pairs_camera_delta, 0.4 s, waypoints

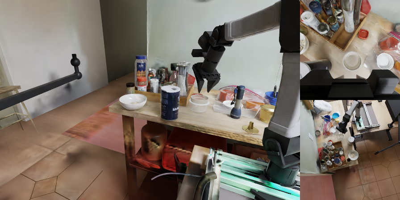R 245 -43 726, -9 63 77, 98 -6 17, 41. Camera 363, 0 -92 -38

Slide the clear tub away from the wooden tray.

position x=-32 y=+11 z=+34 rotation rx=-0.6 ry=-3.5 rz=-2.1 grip=-1
